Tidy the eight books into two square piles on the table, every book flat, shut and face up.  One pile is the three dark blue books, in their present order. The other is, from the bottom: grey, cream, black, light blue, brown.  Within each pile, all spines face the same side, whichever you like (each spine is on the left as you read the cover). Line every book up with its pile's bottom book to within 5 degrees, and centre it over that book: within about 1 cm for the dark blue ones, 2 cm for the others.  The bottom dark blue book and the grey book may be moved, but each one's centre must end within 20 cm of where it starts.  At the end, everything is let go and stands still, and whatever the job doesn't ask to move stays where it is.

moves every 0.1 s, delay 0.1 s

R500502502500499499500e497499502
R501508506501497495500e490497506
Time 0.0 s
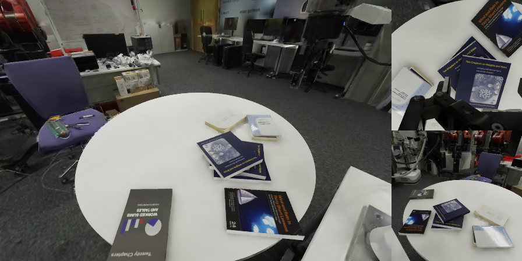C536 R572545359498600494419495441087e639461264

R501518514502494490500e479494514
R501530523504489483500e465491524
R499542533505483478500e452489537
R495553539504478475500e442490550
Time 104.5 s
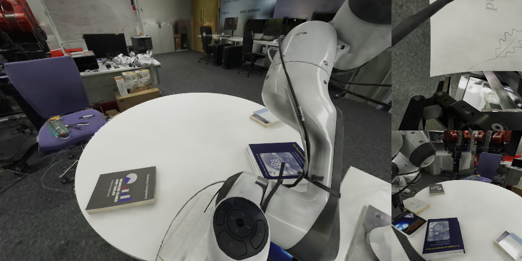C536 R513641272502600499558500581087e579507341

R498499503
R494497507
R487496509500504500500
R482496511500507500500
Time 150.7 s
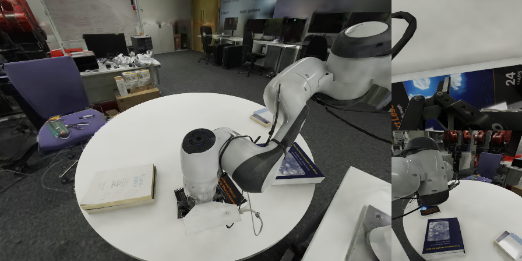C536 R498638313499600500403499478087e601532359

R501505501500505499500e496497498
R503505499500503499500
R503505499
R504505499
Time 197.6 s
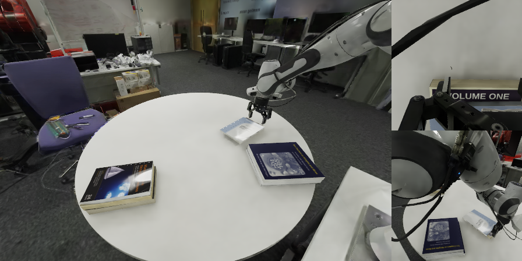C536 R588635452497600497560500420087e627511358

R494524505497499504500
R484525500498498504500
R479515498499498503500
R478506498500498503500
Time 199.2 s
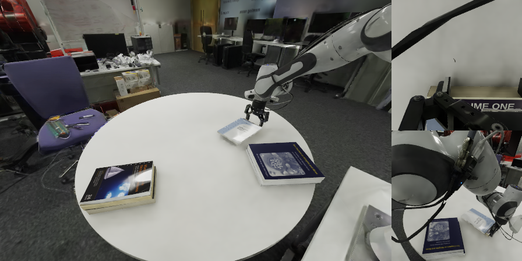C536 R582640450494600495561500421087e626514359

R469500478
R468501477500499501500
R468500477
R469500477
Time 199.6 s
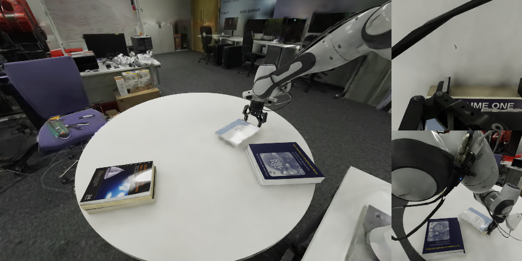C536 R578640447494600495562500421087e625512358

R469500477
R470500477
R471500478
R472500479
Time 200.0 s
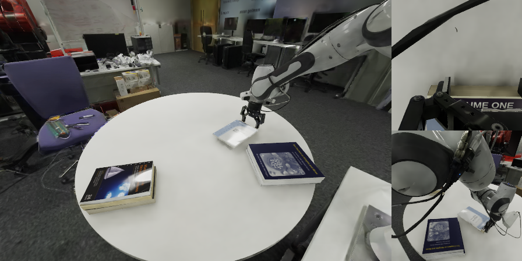C536 R575639444494600495562500421087e623511358

R473500480
R474500480
R474500481
R474500481
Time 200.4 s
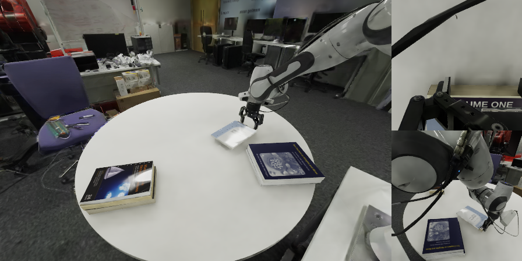C536 R572639442494600495562500421087e622510357

R475501482
R477501484
R479501485
R480501486
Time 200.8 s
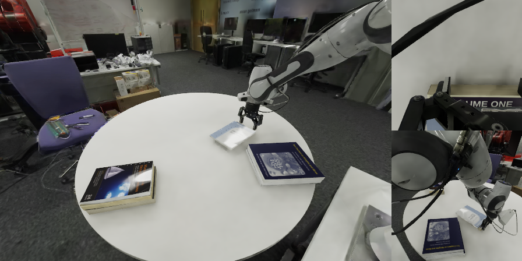C536 R571639441494600495562500421087e622509357

R480502487
R481502487
R481501487
R481501487
R482502488
R500500500500500500500
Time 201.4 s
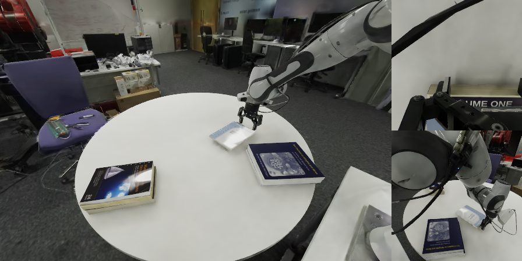C536 R570639440494600495562500421087e622509357

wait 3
R502504503
R504508507
R504508507
R504508507
R494505502
R486503497
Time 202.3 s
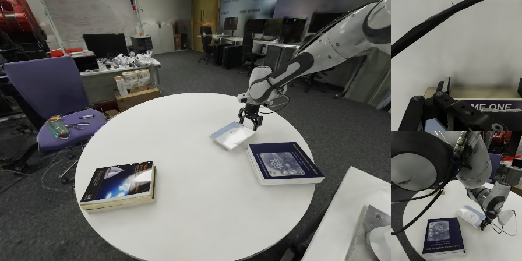C536 R570640440494600494562499421087e622509357

R478502492
R471502486502499500500
R464501480
R461501475501498500500
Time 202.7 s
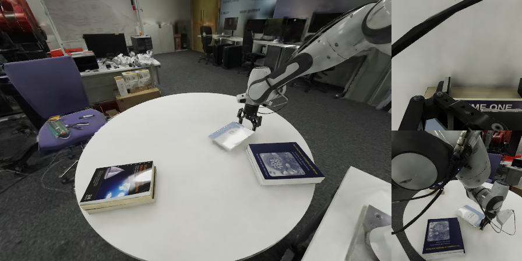C536 R569640439494600494562499421087e621509357

R462500473
R465499473
R467499472
R467500470
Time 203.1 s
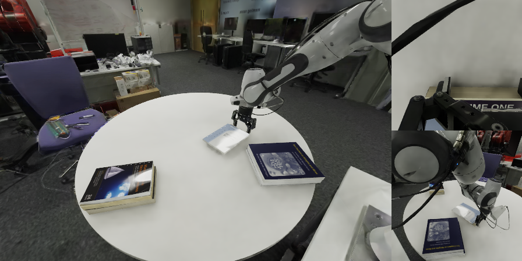C536 R559640433495600495563500422087e616508356

R467500470
R466499470
R466499470
R466499469
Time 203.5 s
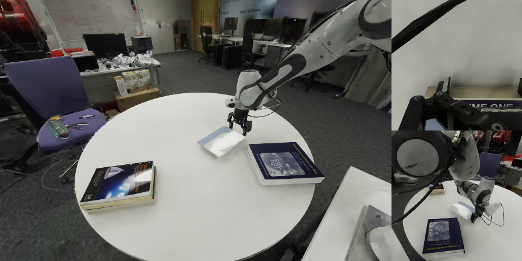C536 R552640427495600495563499422087e613506355

R465499469500501501500
R465499469
R466498470501502501500
R466497470
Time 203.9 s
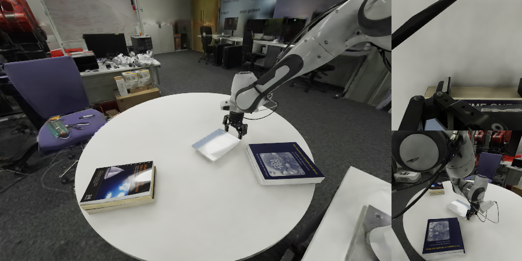C536 R544640420495600495562499422087e610504353

R466497470501502501500
R466497471
R466497471501503501500
R466497472501503501500
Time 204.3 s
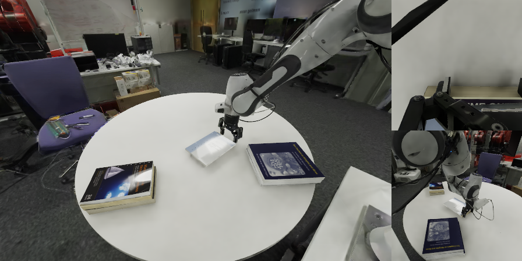C536 R537640414495600495560499420087e606502352

R465498471500504501500
R465498471500504501500
R464498471500504501500
R464497472501504501500
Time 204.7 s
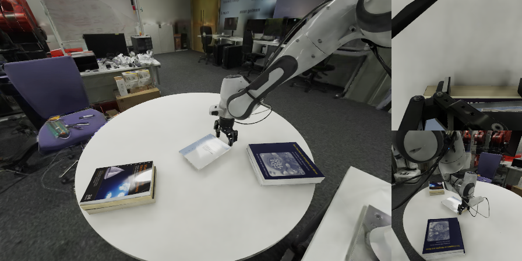C536 R530639407495600495557499418087e602501350

R463497473501504501500
R462497474501505502500
R500500500500500500500
R500500500
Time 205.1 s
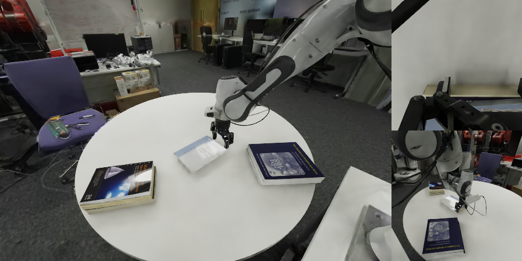C536 R525639403496600496555499416087e599501349

R503500503
R502499503
R501499504
R501498504
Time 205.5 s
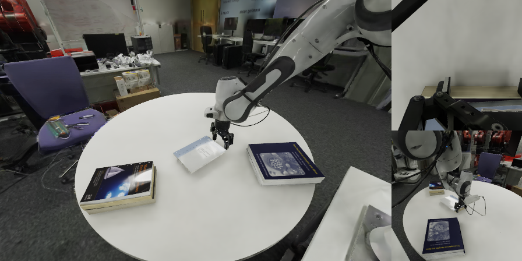C536 R525639402496600495554498416087e599500349

R500498504
R508493509
R515487514
R511465513500495500500
R502444509500492500500
R486445503500480500500
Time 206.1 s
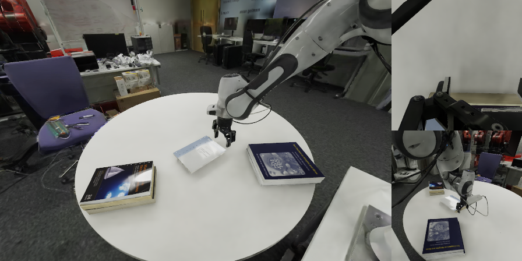C536 R528636406495600496556500417087e601499348

R473454500500470499500
R465472499500463498500
R461486503500461498500
R460496508500459498500
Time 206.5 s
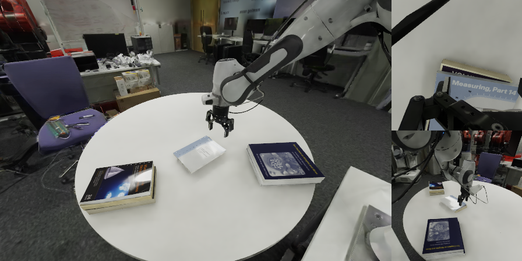C536 R521622406496600496577500436087e602495346

R459503512500459499500
R458506515500459499500
R457508516501459499500
R456508517501459499500
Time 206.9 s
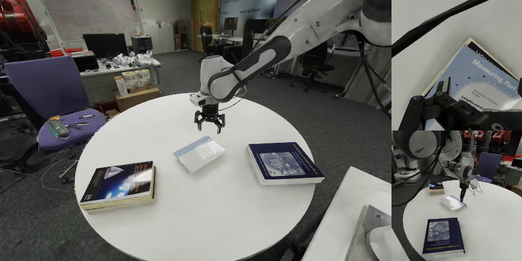C536 R510620406499600495596500474087e597500347

R456508517501458500500
R456510517500459500500
R457512517500459500500
R457515518500460499500
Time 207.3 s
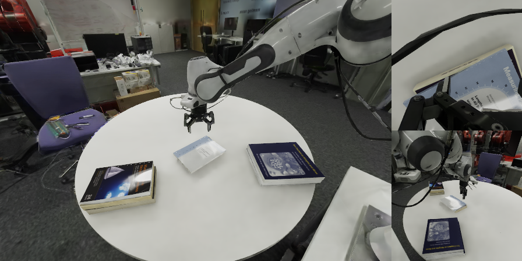C536 R498621407500600496599501517087e590510349

R457518517500460499500
R473532515500472499500
R489545513500485499500
R504555513500494499500
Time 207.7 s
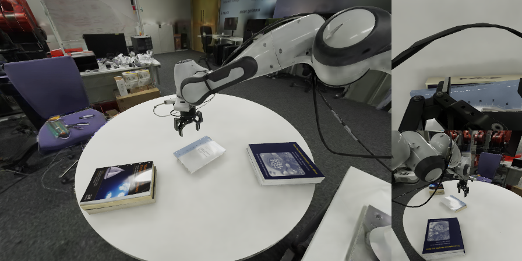C536 R486625409501600497586501552087e582521349

R512559513
R508542514
R503525513
R500511513
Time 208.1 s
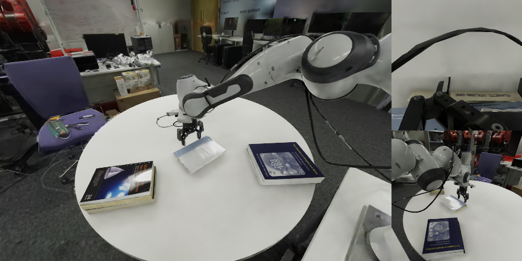C536 R489639409502600495584501554087e580530350

R499503513
R499502512
R499504508
R499505504
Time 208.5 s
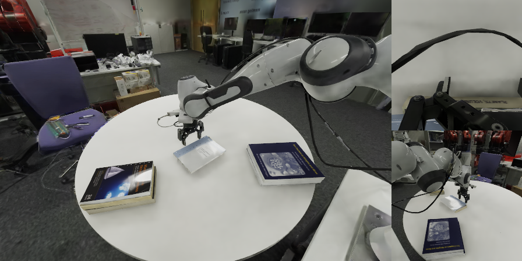C536 R489640411502600496584500554087e580532350

R499505501
R499503500
hold
hold
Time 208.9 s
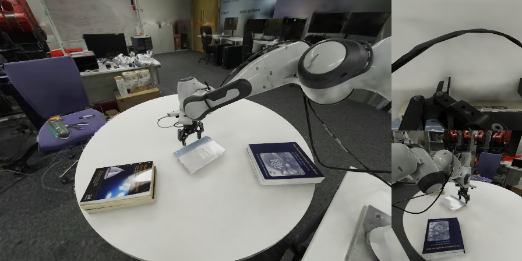C536 R489641412502600497584500555087e580533350

hold
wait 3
R505499490
R509500482
R517501475498503499500
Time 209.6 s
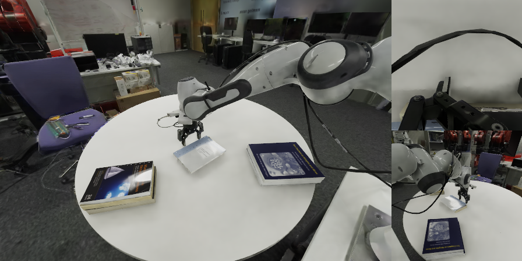C536 R488642411501600497584500555087e580533350

R525500472498506498500
R531500469497512497500
R534502466496515497500
R536502463496517497500
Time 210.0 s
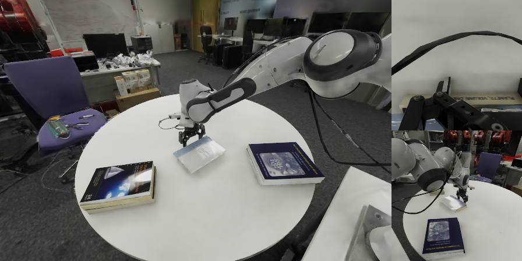C536 R491642407500600497586501551087e583529351

R538503458496519496500
R538503453496520496500
R500500500500500500500
hold
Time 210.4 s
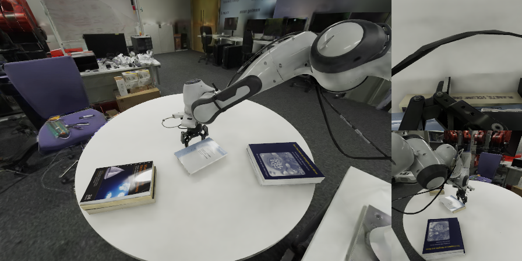C536 R493642406499600497590502544087e586525352

hold
hold
hold
hold
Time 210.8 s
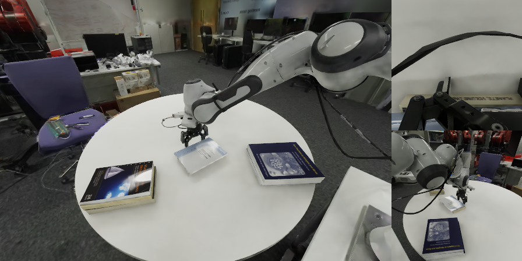C536 R493642406499600497589502546087e586525352

R501501499
R501500498498499497500
R500498497497497495500
R505496491497498495500
R508495485497500497500
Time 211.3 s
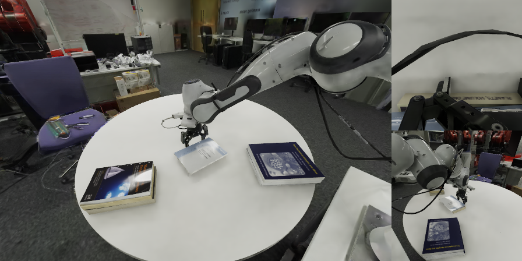C536 R493642406501600497588500547087e585526352

R514494481497505498500
R520493478497509498500
R524492472497513498500
R527492467497515498500
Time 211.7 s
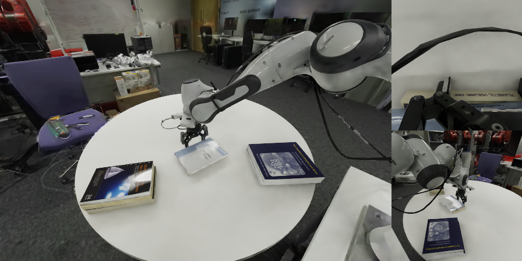C536 R494641404502600496589500545087e586525352

R528494462497516498500
R528495459497517499500
R527495456497517499500
R526495456497516499500
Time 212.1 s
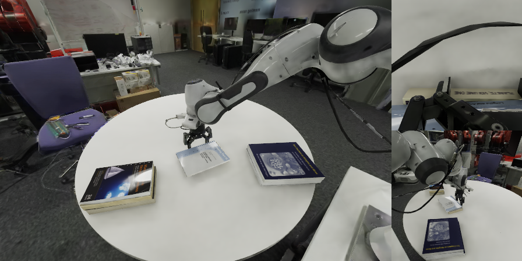C536 R498641400502600495594500535087e589520352

R525495454497515499500
R525497453497515499500
R525498452497515498500
R524498452497515498500
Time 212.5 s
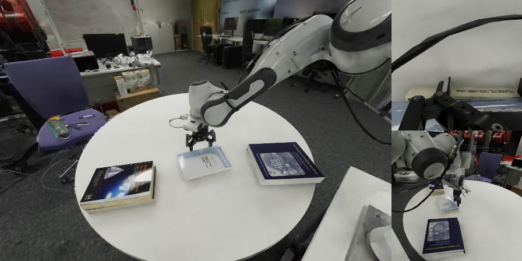C536 R501639393501600495597500523087e592513352

R524498451497515498500
R523498452497514499500
R522499452497514499500
R522500452497514499500
